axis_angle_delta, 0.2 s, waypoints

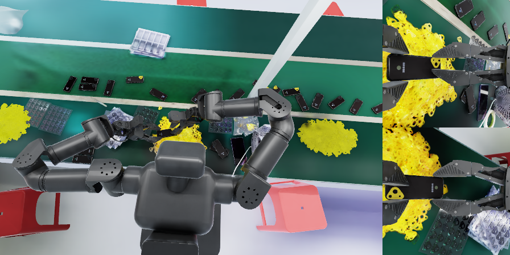R 299 73 108, -14 51 -85, 97 26 -1, 24. L 269 148 99, 16 -70 -70, -96 -26 4, 46. Camera -15 -39 1178, 30 1 -96, 8 -100 1

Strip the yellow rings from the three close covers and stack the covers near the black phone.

right position: 0.2 -0.1 0.2; rotation: 0.47 -0.80 0.38 0.1; gripper: 1.8
left rotation: -0.92 -0.20 -0.35 0.2; gripper: 0.0
